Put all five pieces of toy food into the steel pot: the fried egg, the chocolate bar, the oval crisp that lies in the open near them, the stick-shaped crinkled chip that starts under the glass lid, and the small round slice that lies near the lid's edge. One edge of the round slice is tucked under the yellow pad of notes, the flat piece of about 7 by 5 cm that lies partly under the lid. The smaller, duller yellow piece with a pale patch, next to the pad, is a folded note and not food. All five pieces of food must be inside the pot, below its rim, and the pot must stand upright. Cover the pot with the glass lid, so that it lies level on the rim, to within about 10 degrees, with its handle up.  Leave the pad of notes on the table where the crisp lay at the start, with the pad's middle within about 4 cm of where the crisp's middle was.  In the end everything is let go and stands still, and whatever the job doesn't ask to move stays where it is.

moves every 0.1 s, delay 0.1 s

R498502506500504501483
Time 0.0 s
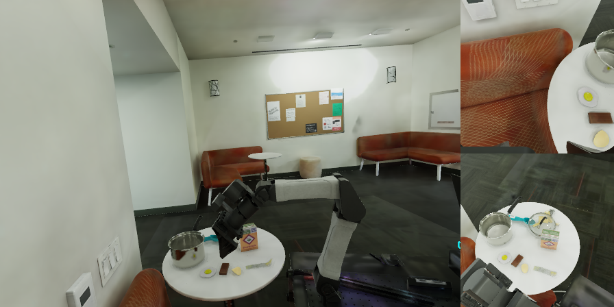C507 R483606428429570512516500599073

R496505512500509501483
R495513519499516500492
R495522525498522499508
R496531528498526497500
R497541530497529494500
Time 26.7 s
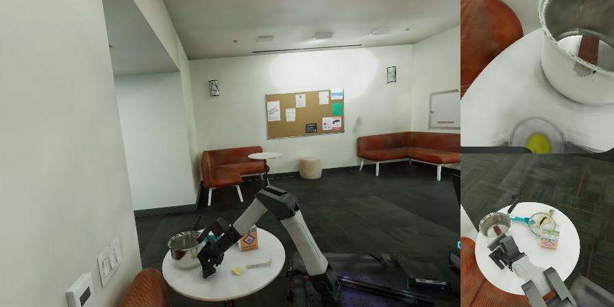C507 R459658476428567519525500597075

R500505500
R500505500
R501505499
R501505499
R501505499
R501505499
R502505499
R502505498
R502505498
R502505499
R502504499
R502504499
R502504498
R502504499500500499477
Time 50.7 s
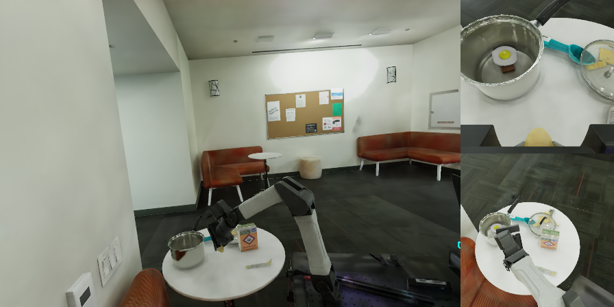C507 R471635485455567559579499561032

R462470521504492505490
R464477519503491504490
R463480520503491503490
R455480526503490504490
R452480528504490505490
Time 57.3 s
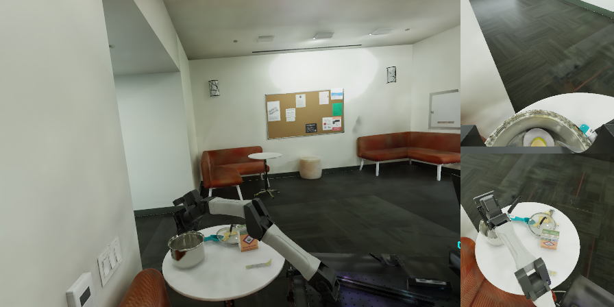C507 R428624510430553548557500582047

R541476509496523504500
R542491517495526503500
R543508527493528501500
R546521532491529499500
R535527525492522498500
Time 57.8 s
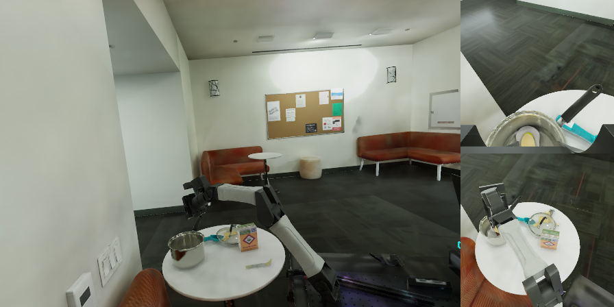C507 R441608511440550562574507567047

R538528521492521497500
R540524519492522498500
R533518515493518498500
R537513519494520500500
R542513521494521500500
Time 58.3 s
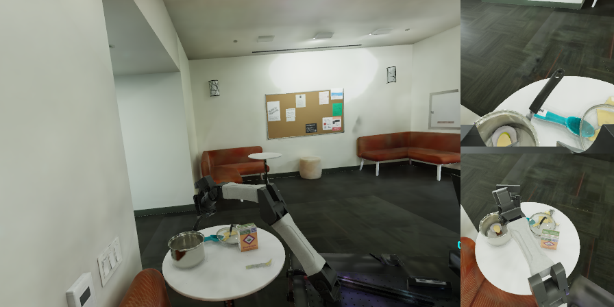C507 R454612519455556570587511547047

R537514518495519500500
R541516519494520500500
R543519519494521500500
R537520515494518499500
R540521517494520499500
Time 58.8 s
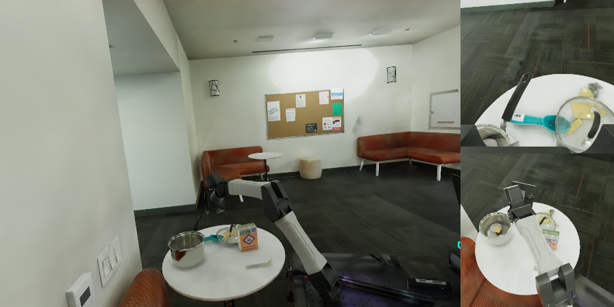C507 R467612526468557576595516528047

R542521518494521499500
R538520515494519499500
R535525514494517498500
R529528512494514497500
R524530510495512497500
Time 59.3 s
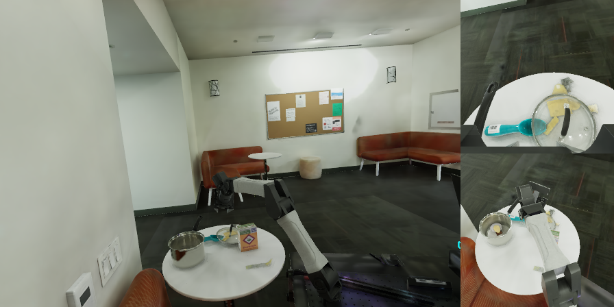C507 R479614532482561577598518508047

R520532509495511497500
R517534508495510496500
R516535507495509496500
R514536506494507495500
R513538506494507495500
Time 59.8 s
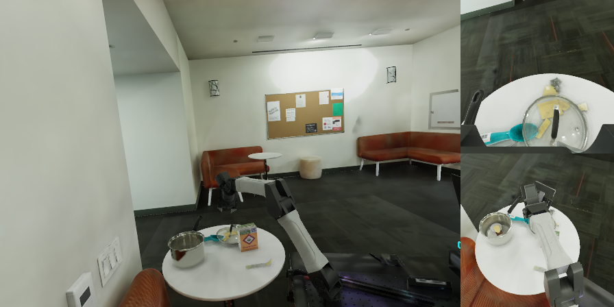C507 R484615534488562578598520499047

R513540505494506495500
R513542506495506495500
R512543505495506495500
R509538506496505496500
R506529507498505497500
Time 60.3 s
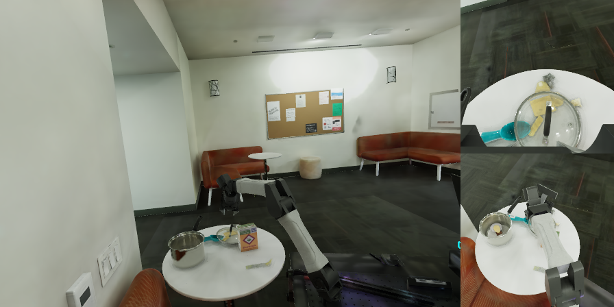C507 R487619534492565576598518496047

R505526507498504497500
R504526507498504497500
R504526507498504497500
R504525507498504497500
R502524506498503497500
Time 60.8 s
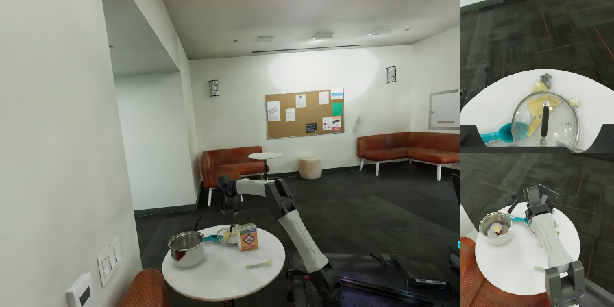C507 R488620535494565576598517493047

R501519503
R499509501
hold
R498494501
R498494501
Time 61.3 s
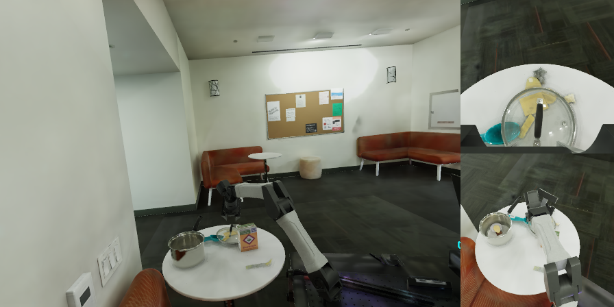C507 R489627536498567574599514491047

R498494500
R499495500
R499495500
R499495500
R499496500
R499496500
R499496500
R498495507501500502487
R497495515501500503487
R497503523499501503500
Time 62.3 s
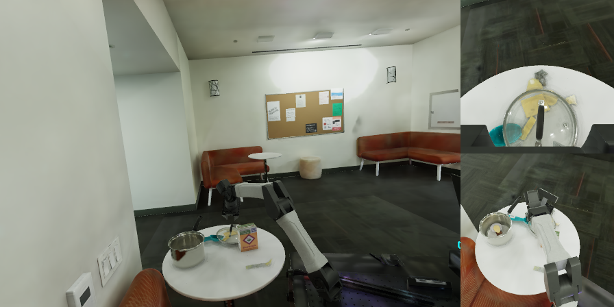C507 R488625537497566575598515491033

R500519525495501501506
R504537520490501498500
R506548513486500496500
R505548504486499496500
R503542498488499497500
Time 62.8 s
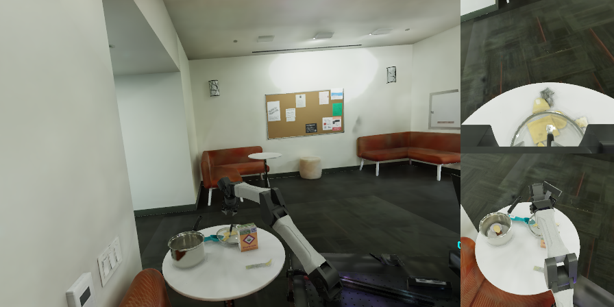C507 R487627550497563577597520488034

R504521491491498499500
R502500491496498502500
R502500493497499502500
R502504493497499501500
R501506496497499502500
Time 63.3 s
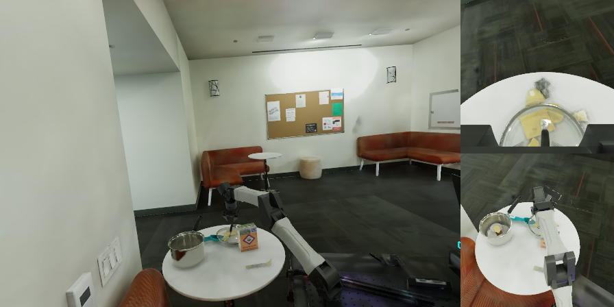C507 R488635549498569572598517487034

R500508497497499502500
R500510498497499501500
R500511499
R500514498497499501500
R500517498496499500500
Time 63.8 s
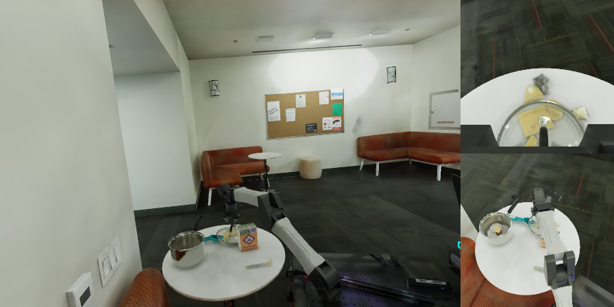C507 R488637548498570571598516487034

R501518497496499500500
R501519497496499500500
R501522497495499499500
R501522497495499499500
R501519498496500499500
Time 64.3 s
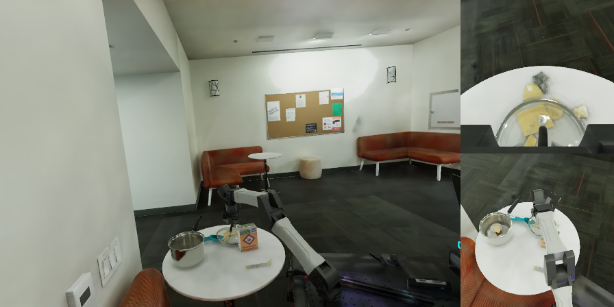C507 R488639548498571571598516487034

R501519498496500499500
R501519498496500499500
R501518498496499499500
R501517498496499499500
R501515498496499500500
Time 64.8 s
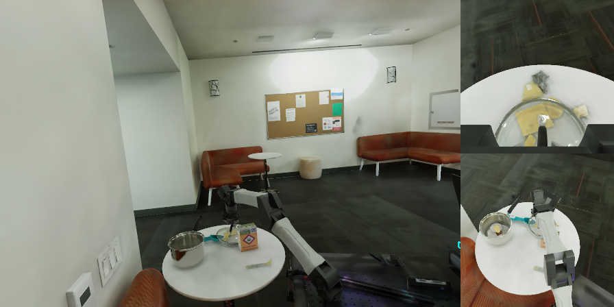C507 R488640548498571570598515487034

R501511498
R501505498
R501502498
R500501498
R501501498
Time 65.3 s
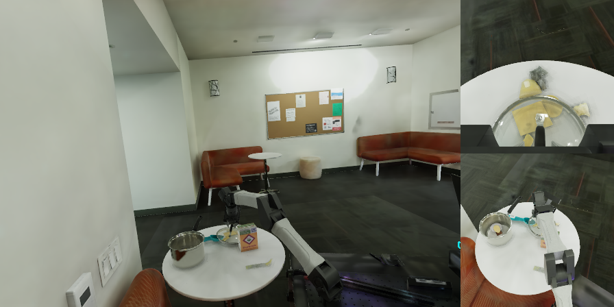C507 R488643548498573568598515487034

R501501498
R501501498
R500498499
R499494501
R499494501
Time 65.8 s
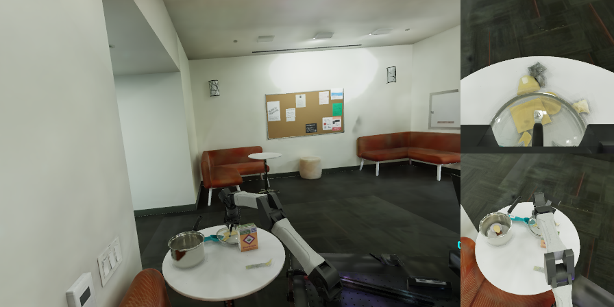C507 R488645547498574567598514487034

R499494501
R499494501501500500466
R499494501501500500466
R499494501502500500480
R499494502502501500490
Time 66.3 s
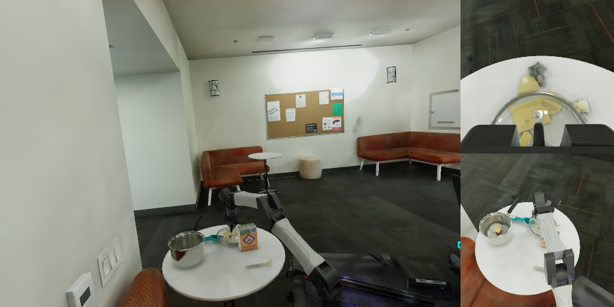C507 R488645547498574567598514487011

R499494501502501500490
R499494501502500500490
R500495502
R501495502
R501495502
R500495502
R500495502
R500495502
R500496502
R500495502
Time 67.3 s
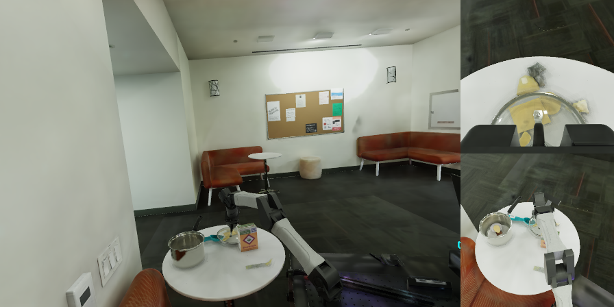C507 R489645547499574567598514487011

R500496501
R499496501
R499496501
R499496501
R499496501
R499496501
R499494501
R499492501
R499482501503500502490
R498471502504500504490
R495456503507496504490
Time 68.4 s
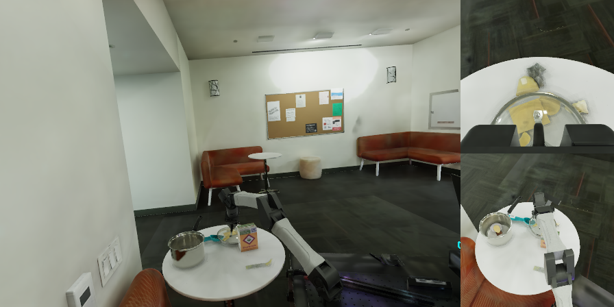C507 R489645547499574567598514486011

R492441505510492504490
R483439499512485504490
R475441494513478504490
R469451489513475503490
R464463486512472502490
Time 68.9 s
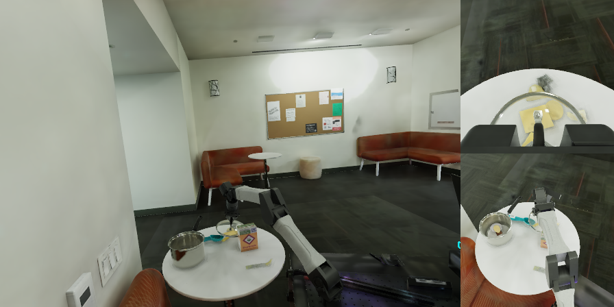C507 R488632547491569572599515498011

R455462478510473502490
R450456470509474501490
R455454465507479501490
R461450462506483501490
R471449463504488502490
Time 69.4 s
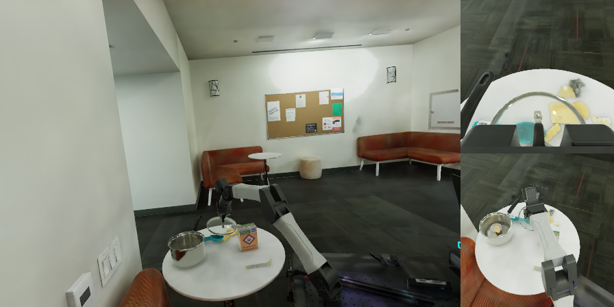C507 R474624537473564572596512526011

R483452461502491500490
R491458459501494499490
R496464455499495498490
R499474467499497498490
R503484464498497497490
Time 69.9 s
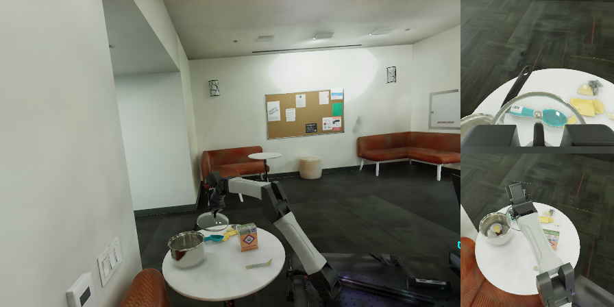C507 R466610523465562570592512537011

R508494462497498496490
R510500460497499495490
R509501457497499496490
R507500456498499498490
R505499465498499499490
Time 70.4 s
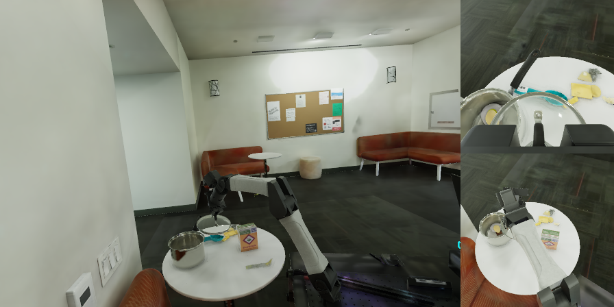C507 R469609507466566567591506540011

R505500468
R505503469499500501490
R506506471
R502508469499500500490
R499510468499499501490
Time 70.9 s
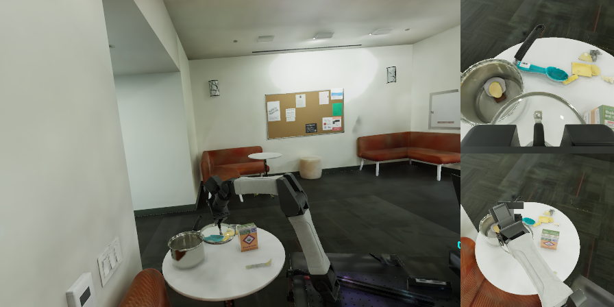C507 R473613493467570563590503543011

R499512467
R495517467499499501490
R491520469499500500490
R487523471498500500490
R489518479
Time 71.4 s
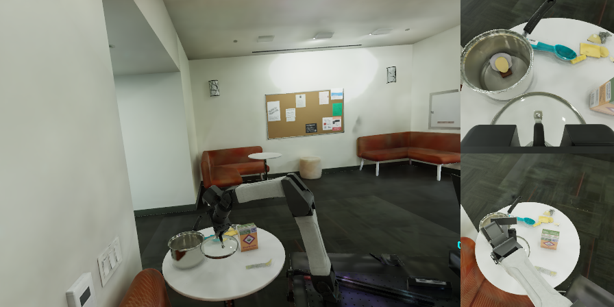C507 R474621478468573560588500547011

R482518482499500501490
R474518484499500501490
R468520484
R463532485498499499490
R463539488497500498490
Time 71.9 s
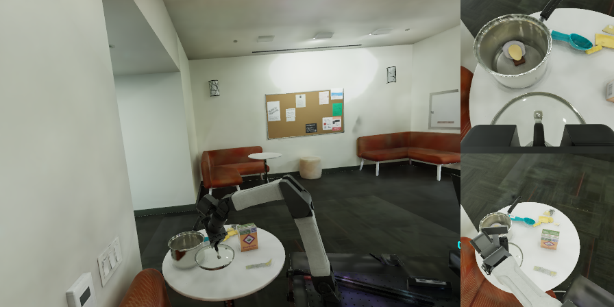C507 R467628468466574557586500551011

R466536494497501498490
R472525498
R476519500499502501490
R479517502
R481518502
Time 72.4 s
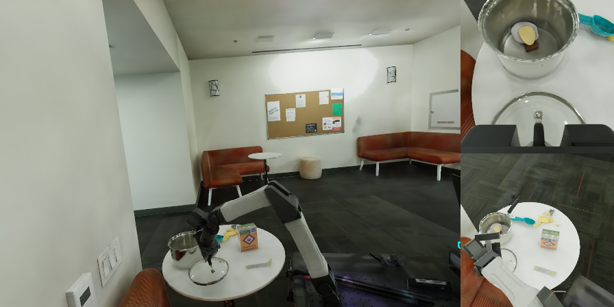C507 R461638465468577555585498552011

R483520501499501500490
R486520500
R488520500
R490519500
R491520499499501499490
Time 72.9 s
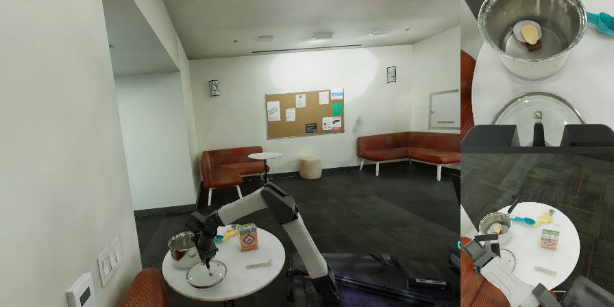C507 R459641466468577555585499552011

R493523499
R496524498498501497490
R497524497498501496490
R498523497498501496490
R498523497498501496490
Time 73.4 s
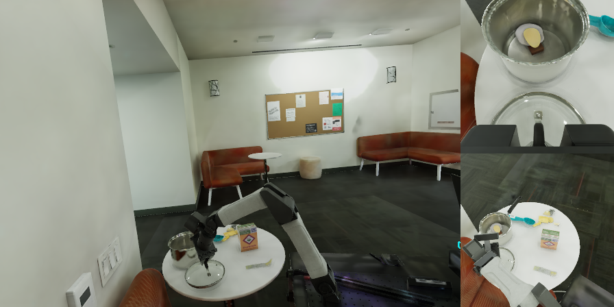C507 R458642466466576556585500552011

R498523497498501496490
R498523497498501496490
R499519497498501496490
R499510499
hold
hold
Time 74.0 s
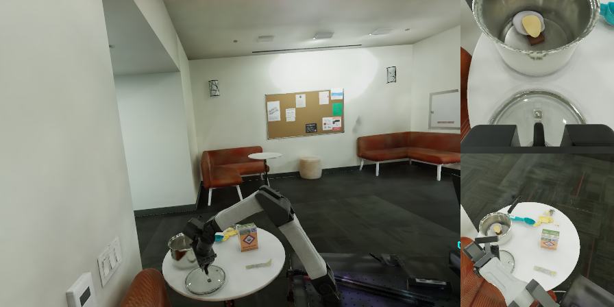C507 R457648465469578555586498551011

hold
hold
hold
R502499500
R502499500
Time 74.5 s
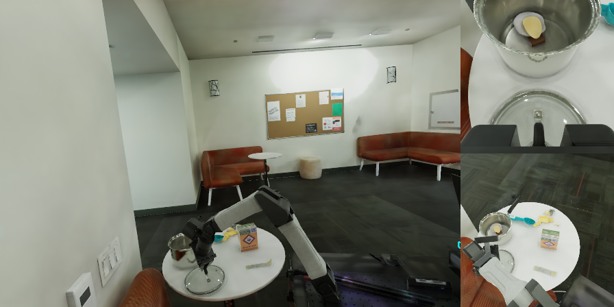C507 R457648465469578555586498551011

R502499500
R502499500
hold
hold
R501499500500500500540
R501499500500500500540
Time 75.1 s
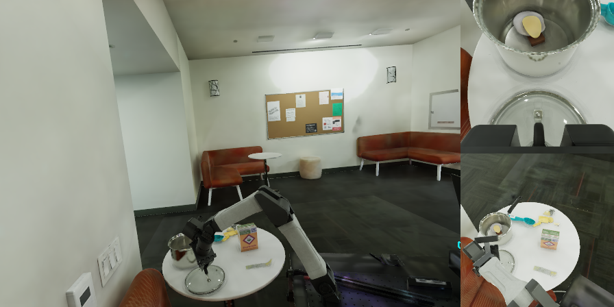C507 R457647465469578555586498551013

R501500499500500500540
R503502499500500499519
R503503498
R504503499
R503503498
R503503498
R503503498
R503503498
R503503498
R502487499501500503500
R500470500502500507500
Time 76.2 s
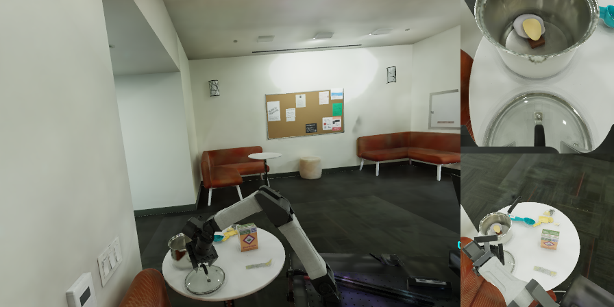C507 R457647466469578555586498551056

R498455500503500510500
R495444501504500513500
R498444516504501511500
R502450530504502507500
R505460540504501504500
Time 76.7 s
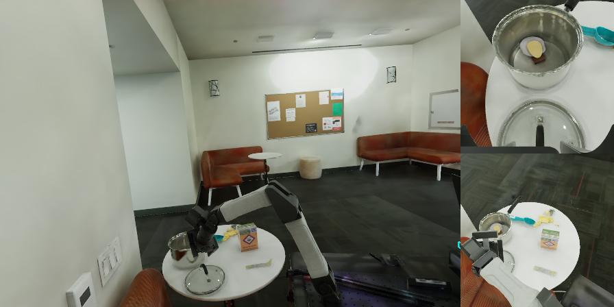C507 R456633467462572558586505550056

R511467547505501502500
R513475543504499500500
R511486538503497498500
R506492536502495498500
R505501538501495497500
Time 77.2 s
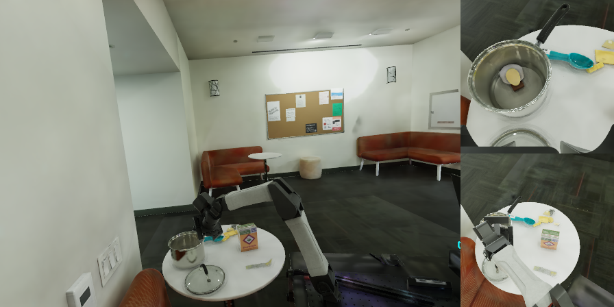C507 R462625484465568564589504545056

R506507541501495496500
R505513544501495496500
R504516543501495496500
R502512545502495498500
R500506547503495500500
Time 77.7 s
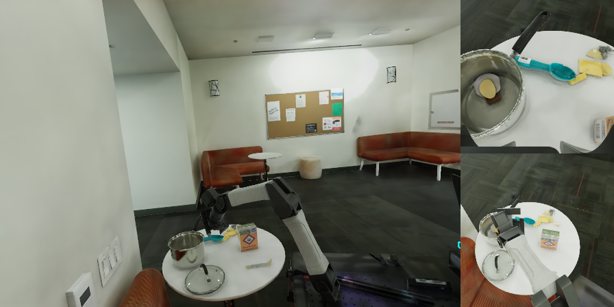C507 R469628499470570564590498544056

R498502547503495501500
R497501548503495501500
R497502549503495501500
R497505546502495500500
R500509546502495499500
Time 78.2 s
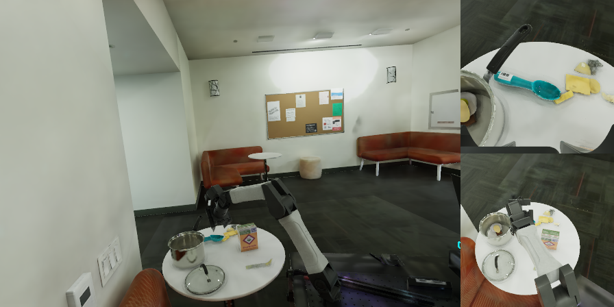C507 R473628518470568567590497543056

R501511546501496499500
R502513539500496498500
R505516539499496497500
R508520538499495496500
R509521534498495496500
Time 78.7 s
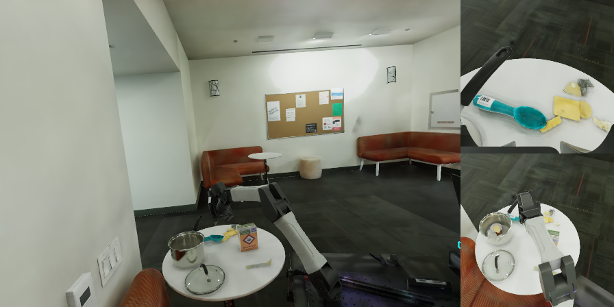C507 R474629534470566569590496543056

R513527533498496496500
R516530533499496497500
R515531532499495497500
R513532528500495498500
R508529524501495499500
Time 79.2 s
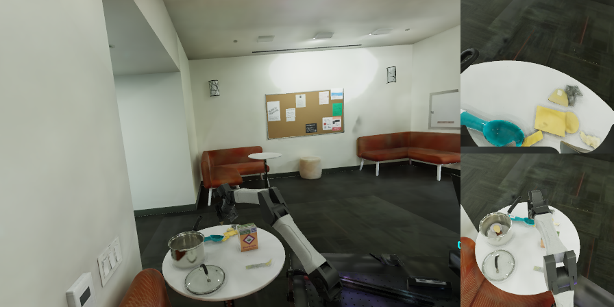C507 R481637546473568569590493542056

R504525518502495500500
R501524515502495500500
R501527513501495500500
R501526512500495499500
R501527511500496499500
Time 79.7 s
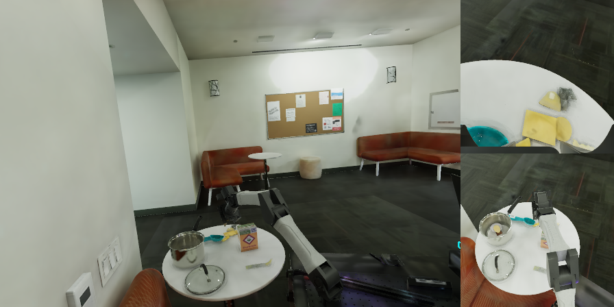C507 R485641551472566569590492544056

R501528509500496499500
R501528508500496500500
R500528507500496500500
R500524508500497500500
R499518509500497500500
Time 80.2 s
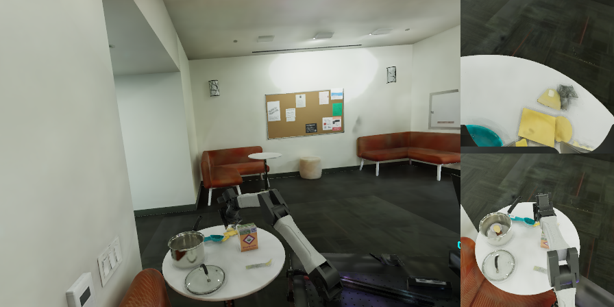C507 R486645551472567569589492544056

R499516508500497500500
R499517507500497500500
R499515507500497500500
R499514507500497500500
R499513506
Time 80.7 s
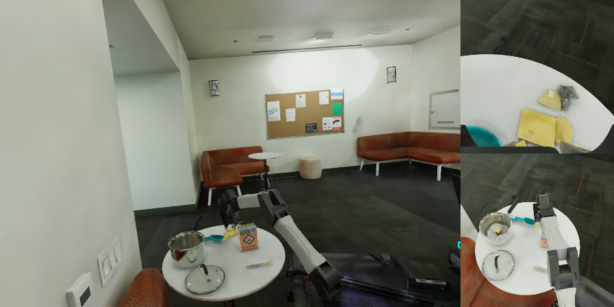C507 R486647552472567569589492545056

R499508504
R497498504
R496489504503499502500
R496488504503500502500
R498492501
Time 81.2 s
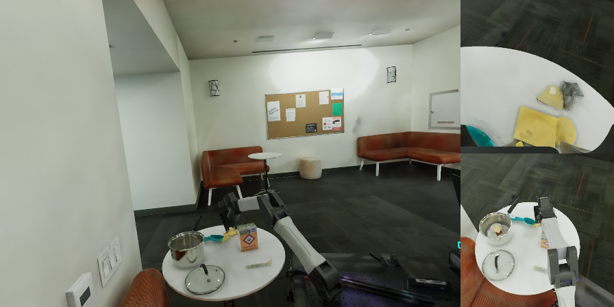C507 R486651553471568567588492547056

R499495499
R500496499
R500496499
R500496499
R500496499
R500496499
R500497499
R501497499
R501497500
R501497500
R500497499
R500497499
R500497499
R501497500
R498493504501500501518
R495489509503499502518
R493492513502499502510
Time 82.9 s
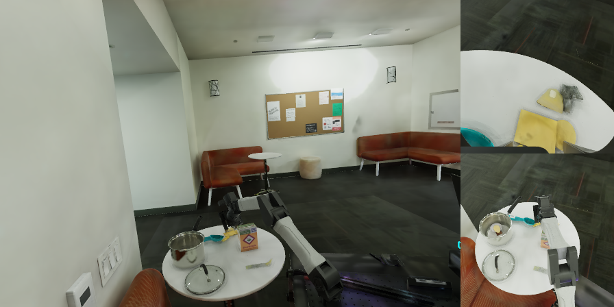C507 R485648555469566569588492547076

R493504513
R496522510497499498500
R500546504492499495500
R504561497489499493500
R506562495488499493500
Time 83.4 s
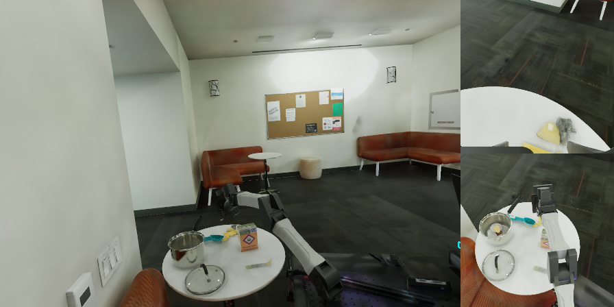C507 R481637562465556575589493546074

R507555493489499493500
R506548494491499494500
R506544495492499495500
R505542495493499495500
R505543495492499495500
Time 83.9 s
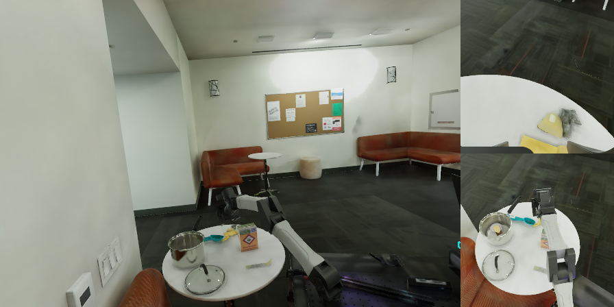C507 R481643561467560573588493546074

R506546495492499495500
R506546495492499495500
R506545494492499495500
R506545494492499495500
R505545494492499495500
R506545494492499495500
R505545494492499495500
R506545494492499495500
R506545494492499495500
R505541494493499496500
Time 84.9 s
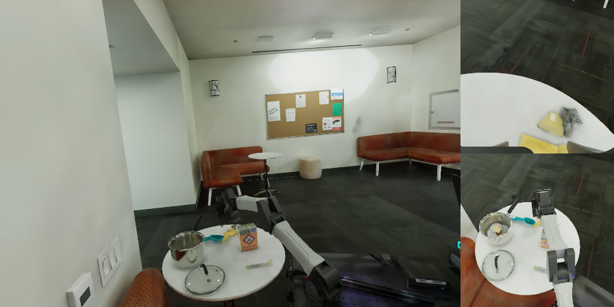C507 R481647560468562571588492546074

R505530495495499497500
R504515497497500498500
hold
R499491503
R498490503
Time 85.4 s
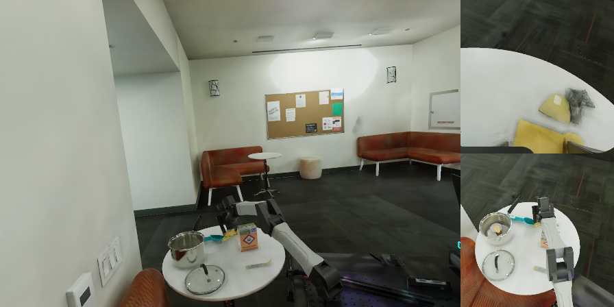C507 R483658558470568567588492547074

R498490502
R498491502
R499494501
R499495501
R499496501
